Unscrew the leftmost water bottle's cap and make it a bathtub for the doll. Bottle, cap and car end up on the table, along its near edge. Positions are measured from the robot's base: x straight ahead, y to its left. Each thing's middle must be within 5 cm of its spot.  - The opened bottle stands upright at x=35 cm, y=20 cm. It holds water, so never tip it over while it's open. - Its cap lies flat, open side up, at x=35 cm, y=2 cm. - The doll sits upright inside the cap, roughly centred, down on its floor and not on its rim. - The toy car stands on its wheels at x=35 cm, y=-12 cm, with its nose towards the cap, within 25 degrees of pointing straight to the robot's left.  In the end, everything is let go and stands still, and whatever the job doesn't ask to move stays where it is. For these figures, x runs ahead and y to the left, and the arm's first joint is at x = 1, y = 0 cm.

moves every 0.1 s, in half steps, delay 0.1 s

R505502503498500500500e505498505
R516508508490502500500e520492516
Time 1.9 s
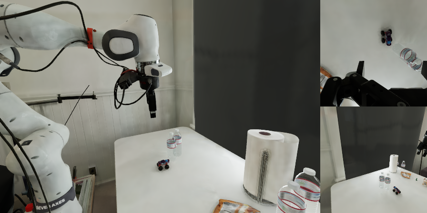C510 R490532387500596529488471595088e372469346

R536516520480504501500e545484532
R562526534467506502500e575478552
R589538552457506500500e608474570
R611554573451506500500e641476587
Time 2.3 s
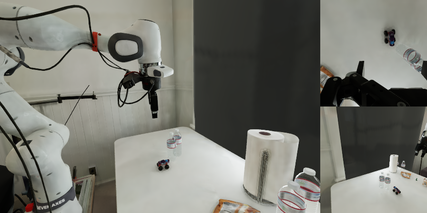C510 R494535392499598518488482598088e379468351

R626572599451504500500e668484594
R632590624454502499500e689498595
R629604647461498499500e700516592
R622614667471496499500e706536583
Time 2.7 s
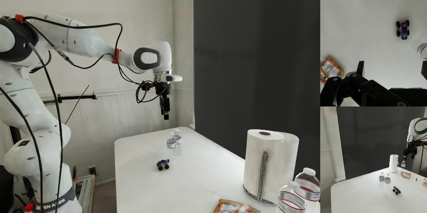C510 R506545406500600497488503599088e395466361

R609616683483496498500e704554573
R595612693495498497500e694568561
R580602690506502499500e680580546
R568584681515504501500e663586534
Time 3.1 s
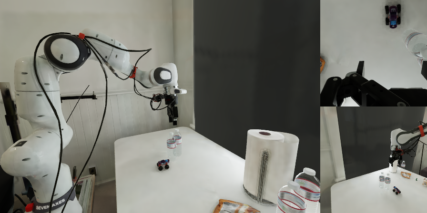C510 R518566437501599487484513598088e423473372

R557566663519508501500e642586522
R549548640521510501500e619580514
R544532611521510501500e593568508
R537516575517508502500e566552502
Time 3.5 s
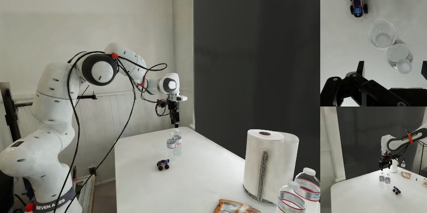C510 R522575457500600494485506599088e439481376

R529504542511506501500e541534500
R524498521506506499500
R518494508
R513494503
